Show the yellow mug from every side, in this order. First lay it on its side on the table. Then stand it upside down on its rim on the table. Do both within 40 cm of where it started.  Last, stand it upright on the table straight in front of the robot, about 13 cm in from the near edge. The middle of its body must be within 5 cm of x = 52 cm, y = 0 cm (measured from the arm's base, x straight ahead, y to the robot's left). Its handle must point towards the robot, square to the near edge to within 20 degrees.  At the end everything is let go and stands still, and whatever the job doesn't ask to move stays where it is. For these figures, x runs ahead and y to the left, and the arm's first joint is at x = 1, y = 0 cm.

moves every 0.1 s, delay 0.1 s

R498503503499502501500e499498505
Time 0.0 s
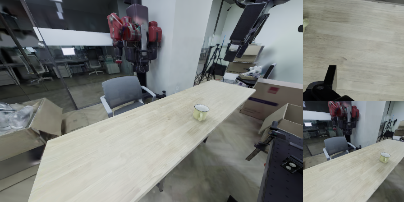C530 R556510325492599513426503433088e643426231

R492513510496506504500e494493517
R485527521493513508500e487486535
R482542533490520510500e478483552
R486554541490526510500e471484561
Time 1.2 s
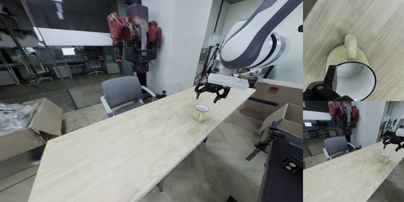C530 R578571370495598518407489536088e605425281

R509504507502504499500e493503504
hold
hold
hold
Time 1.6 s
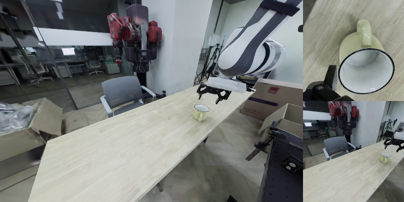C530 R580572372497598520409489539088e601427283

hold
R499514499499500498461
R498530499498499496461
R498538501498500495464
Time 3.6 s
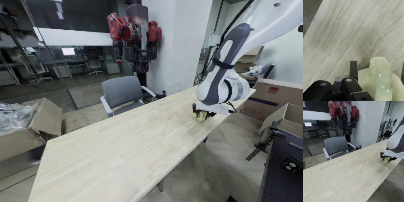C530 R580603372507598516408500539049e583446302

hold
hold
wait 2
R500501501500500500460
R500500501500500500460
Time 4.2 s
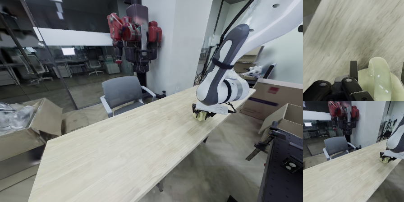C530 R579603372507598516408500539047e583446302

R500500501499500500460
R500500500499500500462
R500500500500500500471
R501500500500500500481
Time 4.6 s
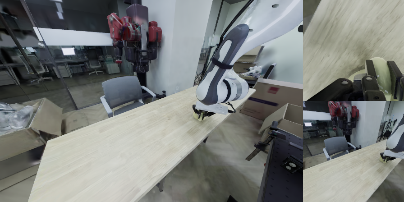C530 R579603373507599515408500539017e583446302

R501496501497500501483
R502493503493500503483
R503487506486500506483
R504484508483500507490
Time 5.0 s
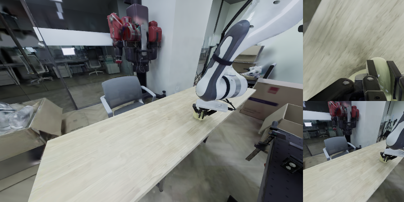C530 R580601373503600506408500539017e587445304

R504483510482500508490
R502485510483499508490
R501486510483499508490
R503487513483500507490
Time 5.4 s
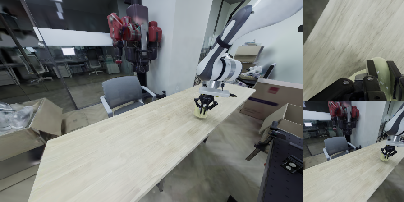C530 R582594377492598480408500539017e597445309

R503488514483500507490
R503488515483500508490
R504489515482500508490
R504490516482500508490
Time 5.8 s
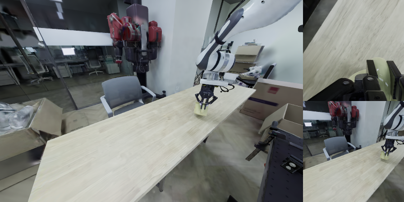C530 R584589382482589457408500539017e602453319

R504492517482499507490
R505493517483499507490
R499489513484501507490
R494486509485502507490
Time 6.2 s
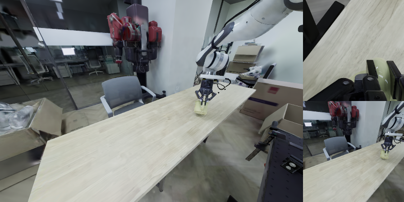C530 R586586388473573437408500539017e607469329

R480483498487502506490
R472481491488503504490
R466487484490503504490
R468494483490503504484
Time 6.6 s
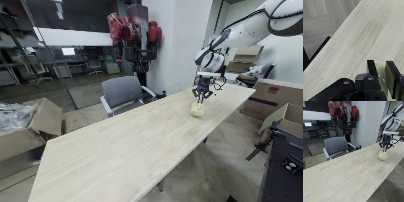C530 R576579385465559427410500543009e610479334

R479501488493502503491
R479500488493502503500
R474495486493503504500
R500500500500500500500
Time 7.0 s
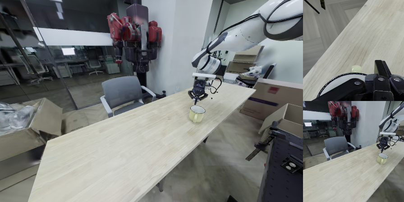C530 R565579379459548422411500546000e609481334

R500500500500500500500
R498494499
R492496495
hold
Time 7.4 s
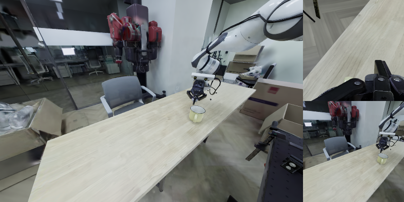C530 R564580379459548423411499546000e609481334

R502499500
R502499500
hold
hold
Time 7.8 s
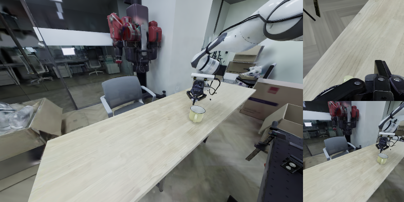C530 R565579379459548422411500546000e608479334

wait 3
R500499497507500496540
R500498494514500492540
R499495489518500490540
R499496487517500491540
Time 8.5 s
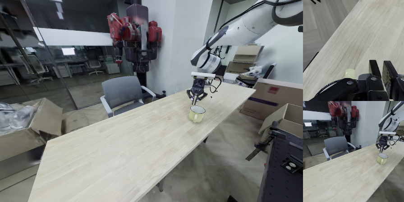C530 R565578378464563431411500546020e605468328

R502502489516501492540
R503502490516501491540
R501498490517500491540
R500497490517500490540
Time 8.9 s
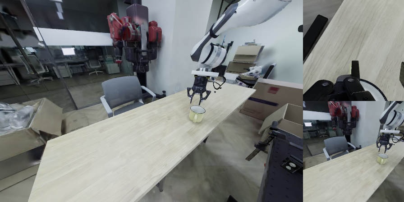C530 R565578375473582449411500547056e600450315

R501499489517500490532
R502500490517500491524
R502498490517501491515
R503498491517501491506
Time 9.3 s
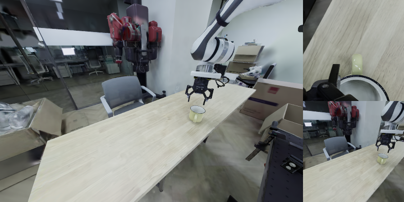C530 R565577372485595471412500547089e598438302

R503497491516500491500
R502498491516500491500
R503498491517500490500
R502497491517500490500
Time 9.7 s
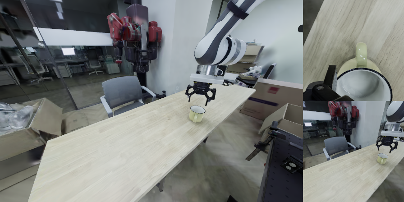C530 R566576370498600495412501547088e597432291

R502497491517501490500
R503496492517501491500
R503498495510500495500
R502498494509500495500
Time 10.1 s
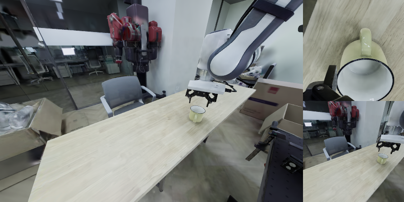C530 R566575366509598516412501547088e596429284

R503496498511500494500
R499498494511500494500
R500499491511500495500
R503496498513500493500
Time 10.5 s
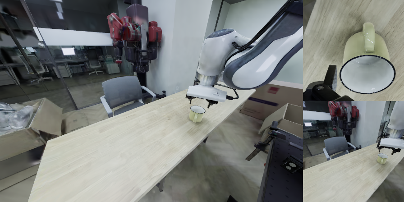C530 R566573365518594530412501548088e594428279

R500498494511500494500
R499501495505501498500
hold
R502500501
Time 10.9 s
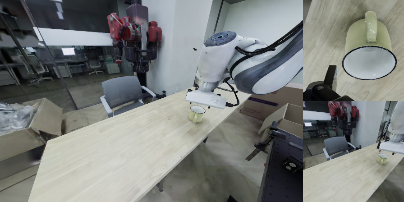C530 R567573364522589539413501549088e591428276

R500501498
R500501498
hold
hold
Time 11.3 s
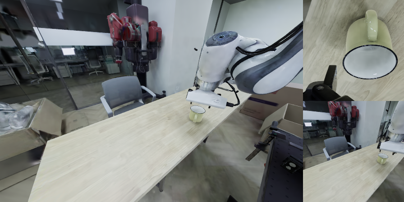C530 R567573364522589539412500548088e591428276

hold
R497515497503500498461
R495529494507500496461
R495526496506500496464
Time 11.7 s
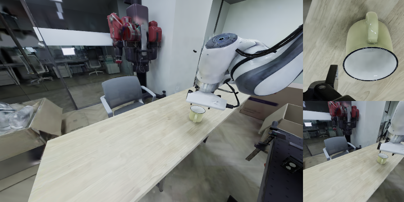C530 R566578362524587542413501548076e585431275

R497524503505501498473
R502523508505501498483
R503535506506500497492
R497529503505500498500
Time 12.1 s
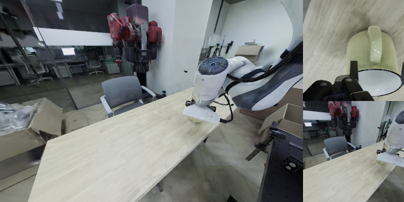C530 R567590363528583548413501549049e569442273

R499517508
R506511512
R507515513
R503516509
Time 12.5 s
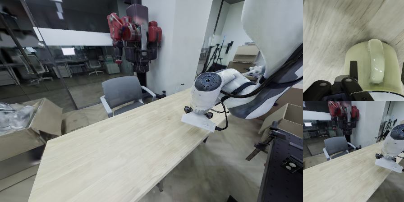C530 R568596366528582549413501549050e559453273

R500511506
R501506505
R502506505
R502507505
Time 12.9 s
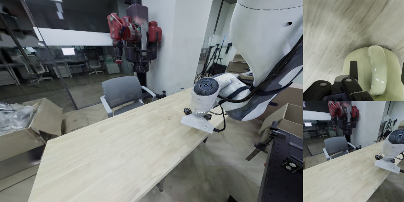C530 R569600368528582549413500549050e556458275

R501508505
R501507505
R501506504
R500504503
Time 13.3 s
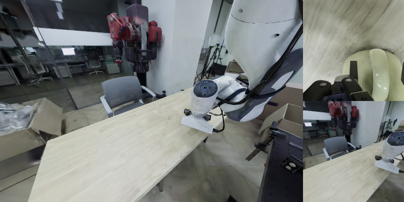C530 R569602369528582549413501549050e555460276

R499502502
hold
hold
hold
R500501501500500500460
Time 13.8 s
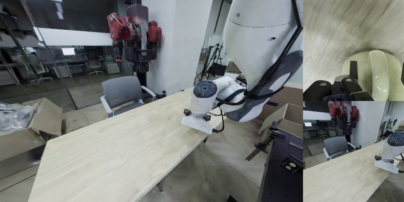C530 R569602370528582549413500549050e554461276

R500500501500500500460
R500500500500500500460
R500500500500500500462
R500500500500500500471
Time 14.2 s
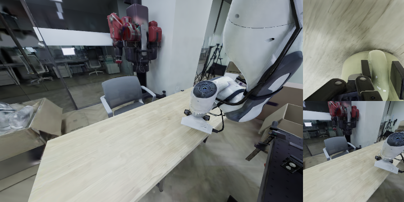C530 R569603370528582549413500549019e554461276

R500500500500500500481
R501496501497500502483
R502493502493500504483
R504487506487500507483
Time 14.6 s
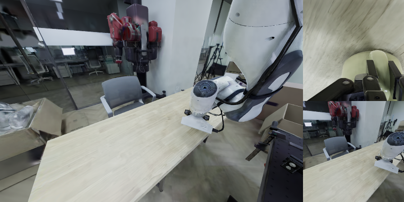C530 R569602370526585546413500549017e561457282

R506485508484500508490
R504489506489500506490
R502494504490500505490
R496499499493500503490
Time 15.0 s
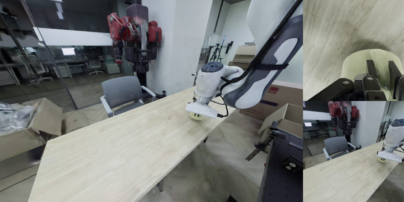C530 R571598372518593531413501549017e583444298

R501491506490500505490
R504490506493500505490
R504490507488500507490
R503490508485500508490
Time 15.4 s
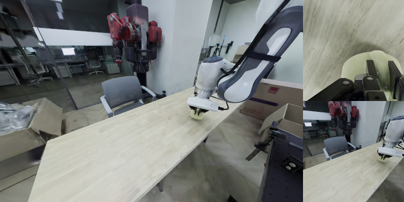C530 R572595375511598519413501549017e597441305

R505486513481500510490
R508485515482499511490
R504489513483499510490
R502491513483499510490
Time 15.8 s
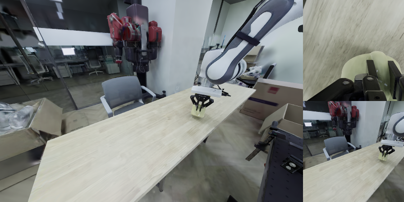C530 R576590380497600493413501549017e613442311

R505492515483500510490
R506493516483500511490
R496489508485499509490
R486485500487499507490
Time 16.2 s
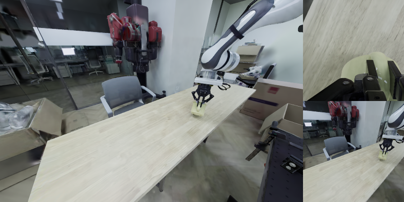C530 R578587385483594469413501549017e620447317

R473485489490499505490
R470486485491499505490
R481494490494499503490
R481498491494499503490
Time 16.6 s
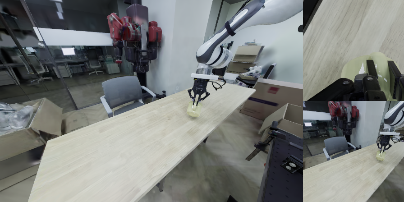C530 R566583379478587457412501548017e620451321

R477498488493499503490
R473497485493499503490
R474497487494499502490
R474496485493500503490
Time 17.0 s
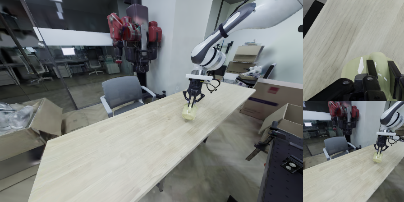C530 R557582374474582449411501546017e618454323

R474497486493500503490
R473499487494499503490
R471498485493499504490
R475498487493500503490
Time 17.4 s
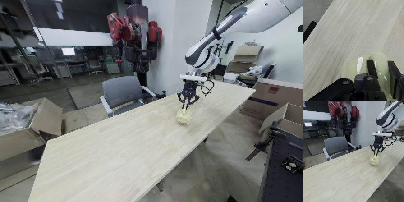C530 R544582367470575441411501545017e615458325

R479500490493500503490
R482500491493499503490
R481499492494499503490
R488499496497499501490
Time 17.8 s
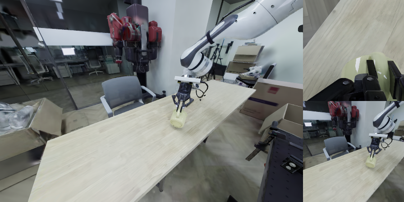C530 R536583362467567434411501545017e613463328

R492500497497500501490
R495503497496500501490
R494506497496500502490
R494504498497499501490
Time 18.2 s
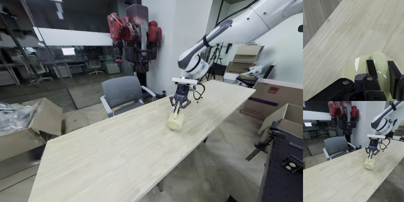C530 R533586360466564431411501545017e611467330

R497501500
R500504500
R502507501
R502509500
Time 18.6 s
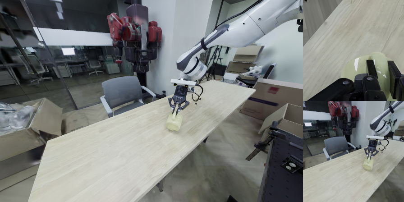C530 R531586360466562429410501544017e611470331

R502509500
R502508500
R502508500501500499533
R502509500501500499533
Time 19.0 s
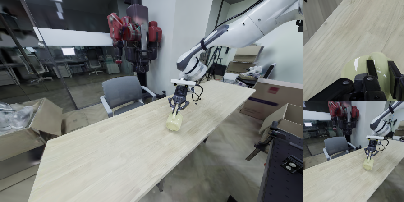C530 R531586360466562429410501544017e611470331

R502509500501500499532
R501503499500499499524
R501497501501499500515
R501498500500500500507
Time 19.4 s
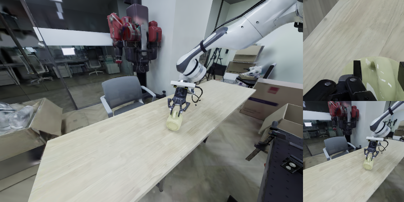C530 R532588360466563430410501544050e610471331

hold
hold
hold
hold
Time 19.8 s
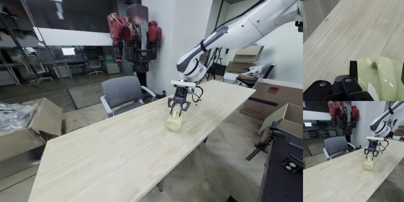C530 R532588360466563430410501544050e610469330

hold
R500501501505500497500
R500501502509500495500
R501500500514500492500
R502499500517500491500
R503501500518500490500
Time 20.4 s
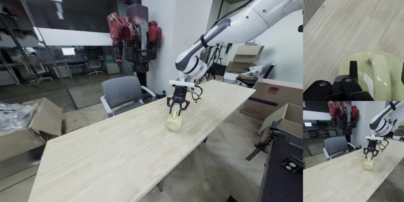C530 R532588362472577443410501544050e607461326

R502501500518500490500
R502502502518500491500
R503502501518500491500
R504501500517500490500
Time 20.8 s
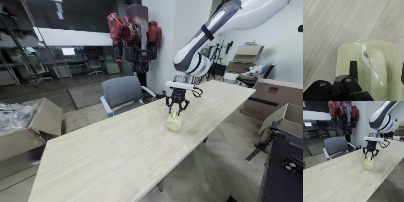C530 R531589363483592465410500544050e601450316

R503500501518500490500
R502500501518500490500
R503501501518500490500
R503501501518500490500
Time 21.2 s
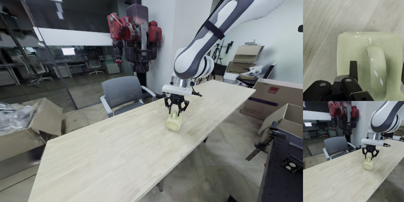C530 R532589363496599490410501544050e593444307

R503500502519501491500
R503499501519501491500
R503499501519500491500
R502499502518500490500
